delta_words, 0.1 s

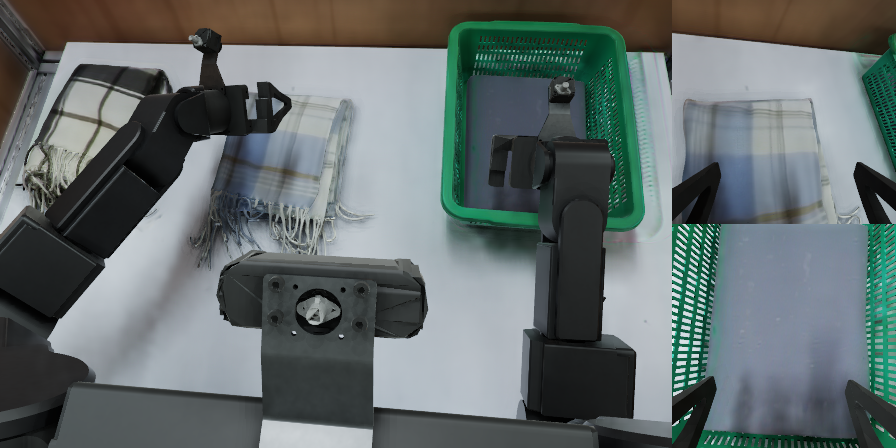R 230 706 404, 4 84 55, 100 1 -9, 99. L -166 678 501, 49 66 56, 87 -40 -30, 99. Camera 809, -7 91 41, 100 7 0

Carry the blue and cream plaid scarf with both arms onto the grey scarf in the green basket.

R left 2 down 1 near 1 L left 33 down 5 away 3 tipnear 7 ccw 1 tipleft 2
